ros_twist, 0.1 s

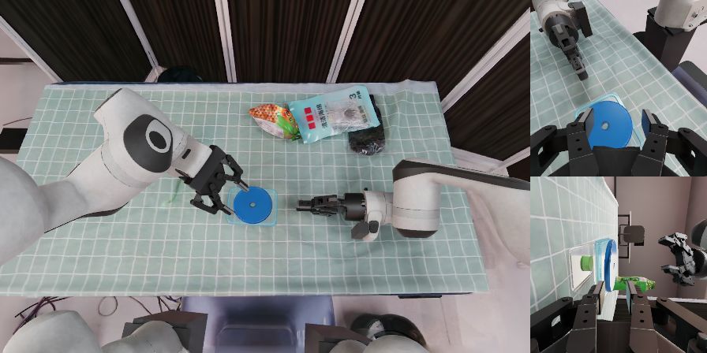R 390 -100 92, -4 99 -11, -1 11 99, 26. L 364 74 187, -24 -63 -74, -90 43 -8, 54. Camera 170 -2 831, 37 2 -93, 9 -100 2

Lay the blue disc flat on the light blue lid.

right_twist: {linear: {x: 0.000, y: 0.000, z: 0.000}, angular: {x: 0.00, y: 0.00, z: 0.00}}
right_gripper: {position: 0.026}
left_twist: {linear: {x: 0.000, y: 0.000, z: 0.004}, angular: {x: 0.00, y: 0.00, z: 0.00}}
left_gripper: {position: 0.054}
